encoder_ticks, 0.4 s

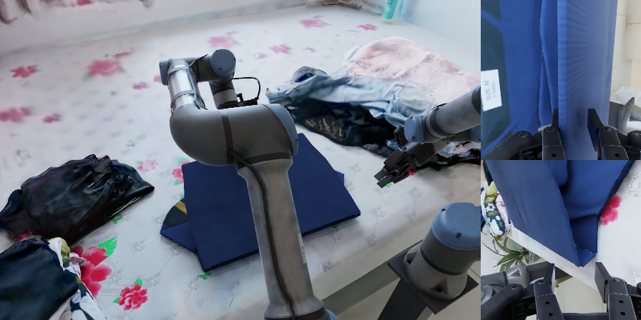R joints -116 -92 -138 -72 143 -39, 269 -349 110, 6 86 -51, -3 -51 -86, 43. L joints -106 -144 -41 -132 83 82, 543 -17 134, -74 7 -67, -67 6 74, 29. Camera -208 392 866, 66 -36 -66, -47 -88 0
729,1001,473,1228,3675,1599,43,847,407,1578,551,2987,2981,29

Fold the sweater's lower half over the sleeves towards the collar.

729,1001,473,1228,3675,1599,42,849,380,1584,572,2989,2982,29
